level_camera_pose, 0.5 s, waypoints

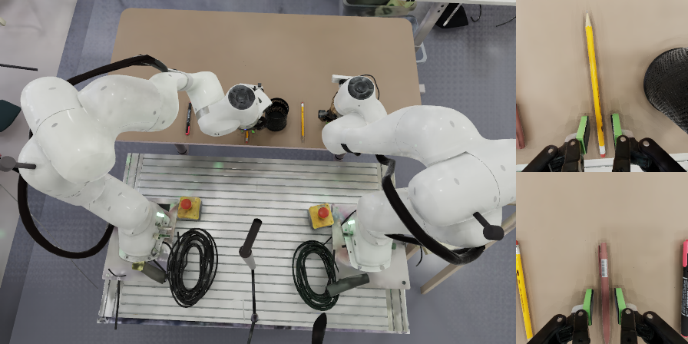R 275 1099 557, 1 98 21, 100 0 -5, 26. L -36 1098 526, 2 98 20, 100 -1 -5, 27. Camera 1116, 0 95 31, 100 0 0
R569775389501598521600500495026 L491775381502598520600499495027

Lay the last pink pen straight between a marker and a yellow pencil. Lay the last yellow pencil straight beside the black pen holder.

R568754381501598521600500495027 L486754374501598520600499495027
